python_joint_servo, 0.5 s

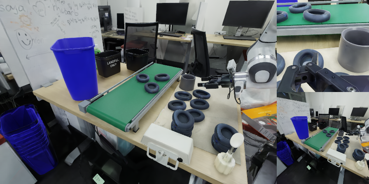R joints -17 38 -19 -123 117 108 26, 602 -206 89, 86 40 -30, 41 -91 -3, 89. Camera 180 481 465, 72 -45 -53, -53 -85 0
arm.servo_j([-0.291, 0.668, -0.339, -2.155, 2.041, 1.883, 0.449])
arm.gripper.move(0.089)

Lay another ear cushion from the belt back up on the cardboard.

arm.servo_j([-0.140, 0.484, -0.325, -2.198, 1.828, 2.162, 0.970])
